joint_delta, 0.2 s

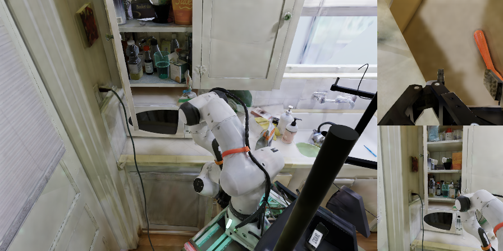R joints -8 59 -7 -139 -109 139 100, 179 -203 -207, -18 -68 -71, -13 73 -67, 56. Camera -235 494 940, 60 -51 -62, -65 -76 0

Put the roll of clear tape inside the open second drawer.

R526305502371669462425522
